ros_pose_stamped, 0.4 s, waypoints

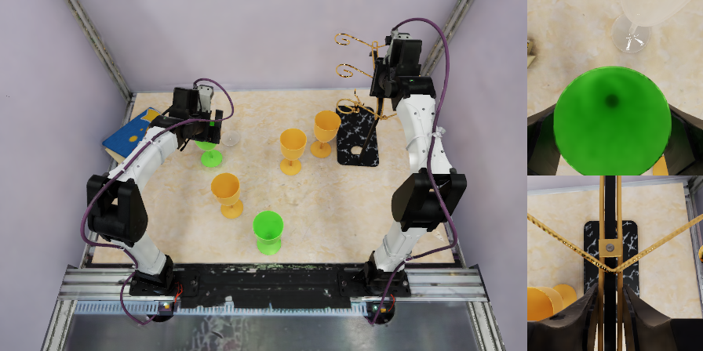R 504 -327 279, 82 -8 -57, -10 -100 0, 19. L 438 197 158, 68 -15 -71, -23 -97 -1, 81. Camera -162 -15 954, 48 3 -87, 1 -100 -3
right_pose: {position: {x: 0.5041, y: -0.3273, z: 0.2791}, orientation: {x: 0.886, y: -0.042, z: 0.462, w: 0.024}}
right_gripper: {position: 0.0191}
left_pose: {position: {x: 0.4384, y: 0.1968, z: 0.1578}, orientation: {x: 0.919, y: -0.110, z: 0.376, w: 0.039}}
left_gripper: {position: 0.0809}

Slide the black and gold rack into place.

right_pose: {position: {x: 0.4721, y: -0.3240, z: 0.2960}, orientation: {x: 0.883, y: -0.020, z: 0.469, w: 0.014}}
right_gripper: {position: 0.0000}
left_pose: {position: {x: 0.4505, y: 0.2602, z: 0.1723}, orientation: {x: 0.916, y: -0.047, z: 0.398, w: 0.017}}
left_gripper: {position: 0.0697}
